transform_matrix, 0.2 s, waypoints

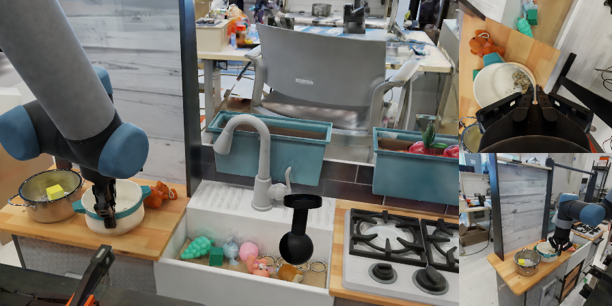R 565 2 50, 0 1 -100, -91 -41 0, 5. Camera -14 -412 583, 83 24 -50, 28 -96 0
matrix: 0.410 -0.912 0.000 0.565 -0.912 -0.410 0.006 0.002 -0.005 -0.002 -1.000 0.050; gripper: 0.005

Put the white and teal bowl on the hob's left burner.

matrix: 0.410 -0.912 0.004 0.569 -0.912 -0.410 0.006 0.001 -0.004 -0.006 -1.000 0.053; gripper: 0.000
